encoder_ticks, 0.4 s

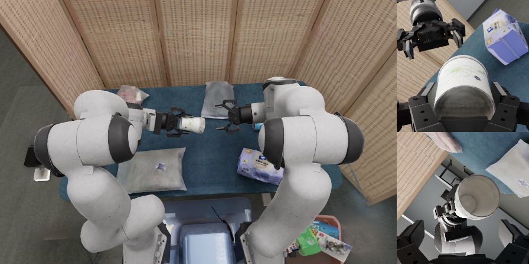R joints 38 7 -45 -139 82 94 -47, 460 -62 255, 4 97 -22, -79 -11 -60, 85. L joints 24 6 -20 -142 -78 105 147, 448 62 223, 5 -95 -30, -70 18 -69, 62. Camera -165 14 1121, 54 0 -84, 0 -100 -1
2480,2132,1542,465,2983,3116,1508,85,2317,2112,1825,435,1159,3244,3722,62

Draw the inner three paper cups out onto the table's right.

2453,2257,1577,521,3063,2971,1411,85,2347,2180,1841,465,1127,3132,3774,62
